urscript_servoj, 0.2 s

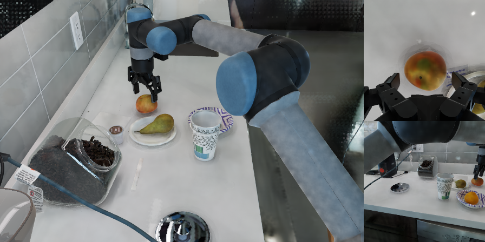R joints -220 -31 36 -95 -90 77, 737 -451 60, -1 1 -100, -89 46 1, 85. Camera 357 480 666, 21 -79 -58, -97 -26 0
servoj([-3.8478, -0.5386, 0.6329, -1.6589, -1.5666, 1.3386])
rq_move(1)

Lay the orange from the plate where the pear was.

servoj([-3.8512, -0.5409, 0.6592, -1.6863, -1.5666, 1.3358])
